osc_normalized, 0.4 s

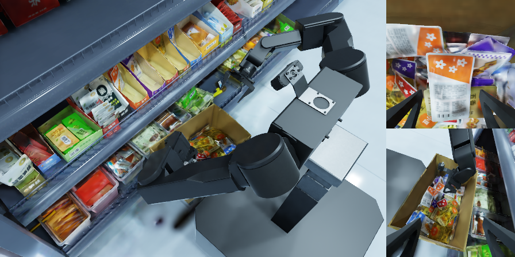R 325 -116 552, 3 81 -58, 94 17 28, 83. L 336 129 279, -31 -9 -95, 7 99 -11, 75. Camera -86 559 1455, 38 -42 -83, -74 -67 0

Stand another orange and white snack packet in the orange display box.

[0.000, 0.000, 0.000, 0.000, 0.000, 0.000, -0.68, 0.002, 0.000, 0.002, 0.000, 0.000, 0.000, -0.52]
